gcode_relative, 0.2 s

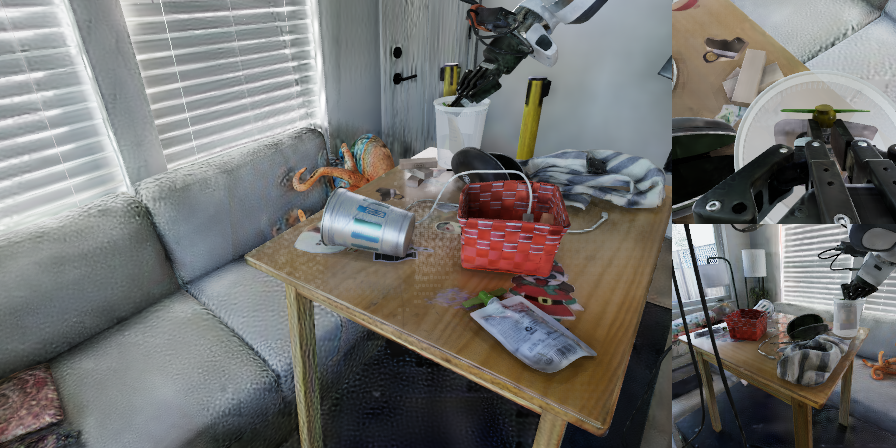R 695 -145 123, 34 61 -72, 86 -51 -2, 14. Camera 143 596 346, 71 -52 -48, -62 -78 -7

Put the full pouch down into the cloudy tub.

G91 G1 X0.0 Y0.0 Z0.0 A0.0 B0.0 C0.0 S0.0
